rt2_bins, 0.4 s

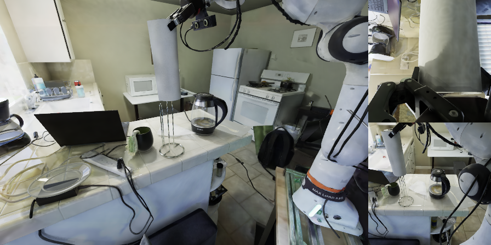R 649 171 853, 40 67 -62, -86 51 0, 81. Camera 269 674 771, 46 -79 -42, -86 -51 1

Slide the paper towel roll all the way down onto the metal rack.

0 128 127 120 128 128 128 138
